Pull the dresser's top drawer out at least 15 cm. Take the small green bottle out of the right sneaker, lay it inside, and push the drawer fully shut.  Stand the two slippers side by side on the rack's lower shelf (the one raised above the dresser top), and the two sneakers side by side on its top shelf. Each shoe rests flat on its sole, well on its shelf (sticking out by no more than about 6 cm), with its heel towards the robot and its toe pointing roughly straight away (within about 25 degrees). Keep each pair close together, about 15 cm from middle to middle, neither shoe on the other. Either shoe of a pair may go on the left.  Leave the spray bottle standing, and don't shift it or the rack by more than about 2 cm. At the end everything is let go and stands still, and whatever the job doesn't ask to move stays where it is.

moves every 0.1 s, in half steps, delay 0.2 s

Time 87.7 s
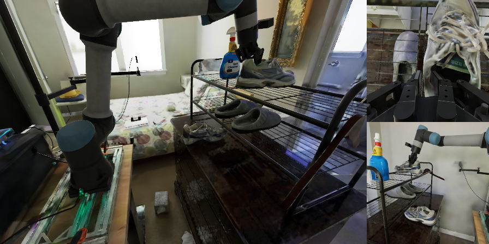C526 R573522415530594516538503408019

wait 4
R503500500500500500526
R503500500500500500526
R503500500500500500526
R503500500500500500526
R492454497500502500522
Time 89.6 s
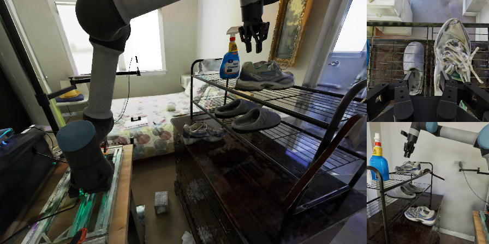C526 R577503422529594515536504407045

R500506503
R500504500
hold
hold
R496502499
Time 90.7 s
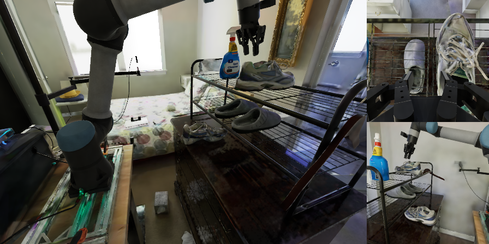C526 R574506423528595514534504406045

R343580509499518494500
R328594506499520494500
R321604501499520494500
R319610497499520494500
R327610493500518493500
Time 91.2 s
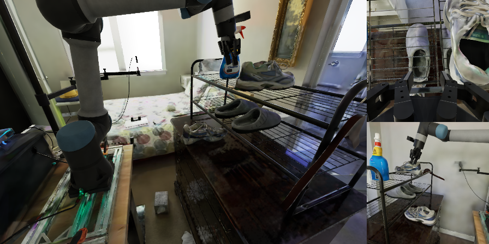C526 R553516425531594511526502404045

R343604492500516493500
R367590490500512493500
R400568492501510496500
R433544493500506497500
R461524496
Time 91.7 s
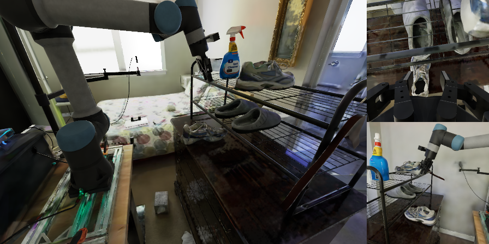C526 R529532424535594508518502402045

R480510498
R488502499
R494498498
R497498500
hold
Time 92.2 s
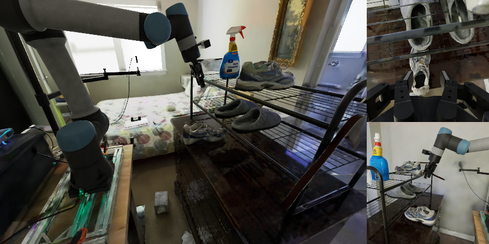C526 R523537423535593507516501401045

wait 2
R503512500
R505548504
R505598506500504500500
R500654507500506500500
R490702507498508499500
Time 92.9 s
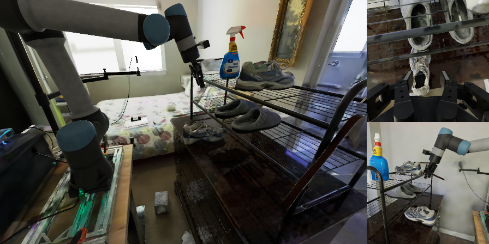C526 R523538423536593507516501401045

R471732506498510499500
R450740501498510499500
R435728497498510499500
R429698493498508499500
R437650491497506500500
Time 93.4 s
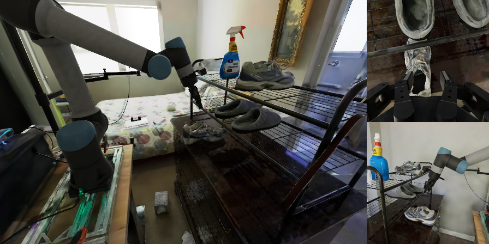C526 R521567424537593505511501401045

R453600493
R471560496
R484532498
R493518500
R496510499
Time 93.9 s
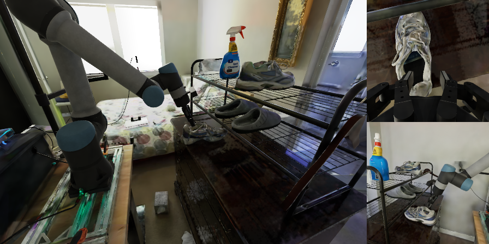C526 R513587424538593503508500400045

R498508499
R498506499
hold
hold
hold
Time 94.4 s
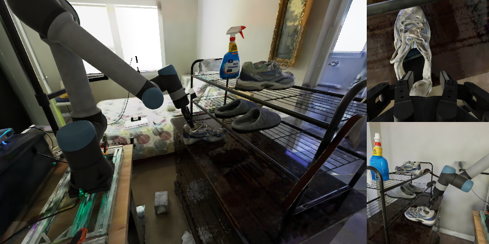C526 R512589424537593503508499400045

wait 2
R506510499501502498500
R508518499
R511528498501504498500
R511532498500506500500
R512532497502506501500
R512530497500506500500
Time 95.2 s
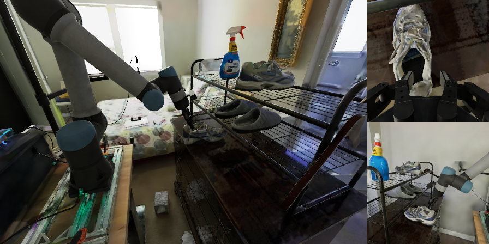C526 R512591424538593503508500400045

R510526497
R510524497
R508522499
R508520499
R508520499
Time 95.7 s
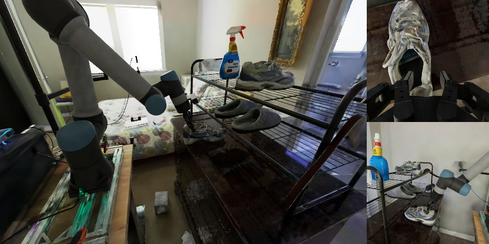C526 R514595423538593502505500400045

R508518499
R508516499
R507514497
R507514497
R507512497
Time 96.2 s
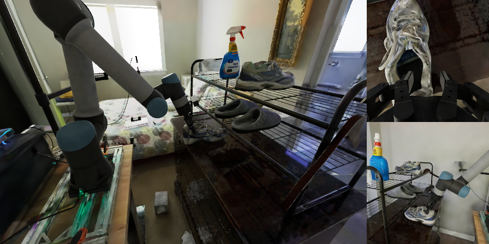C526 R515598423538593502505500400045

R506510499
R504510498
R504508498
R504508498
R504508498
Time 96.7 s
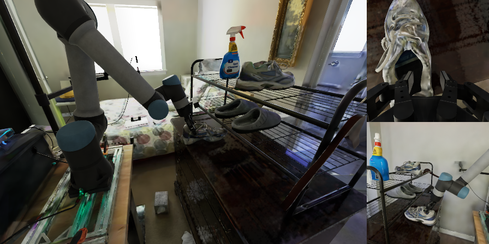C526 R516600423538593502505500400045

R504508498
R504508498
R504508498
R506508499
R506508499
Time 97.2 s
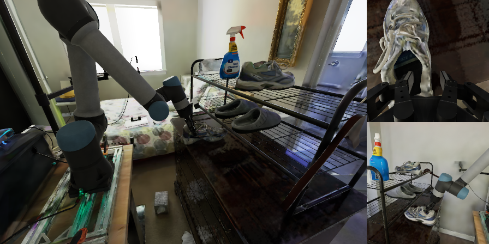C526 R516601423538593502505500400045

R506508499
R504506498
R504502498
R504500498
hold
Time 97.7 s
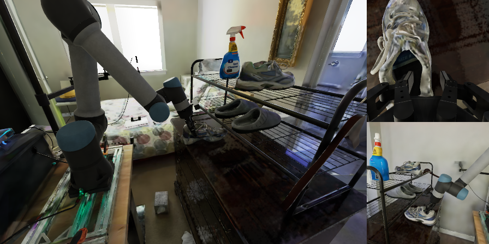C526 R516602423538593502505500400045

R503500500500502500460
R503500500500502500460
R503500500500502500460
hold
R502498501500500500467
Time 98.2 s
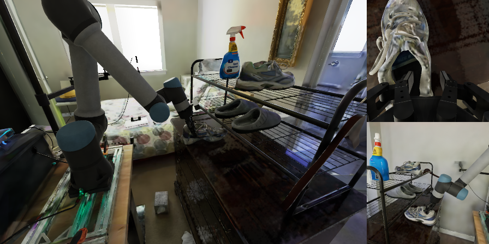C526 R517602423537593501505500400039

R500498500500500500482
R500498500500500500483
R500498500500500500483
hold
hold
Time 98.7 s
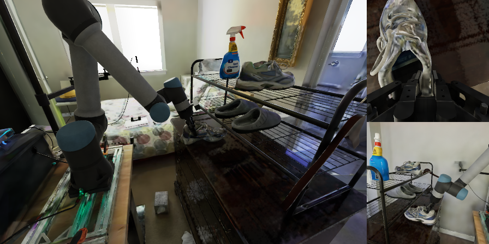C526 R517602423537593501504500400017

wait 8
R467468494501496513490
R435436490500494524490
R406404479497492535490
R388382471496490539490
R383366460495490538490
R409394466494492528490
R412388461494494525490
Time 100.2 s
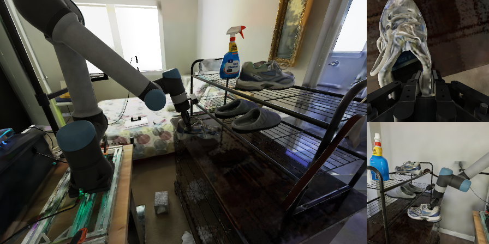C526 R508593421526597501507499400017

R423380456493494520490
R426362452493494517490
R436344449492494514490
R446332448493494510490
R462368460495496506490
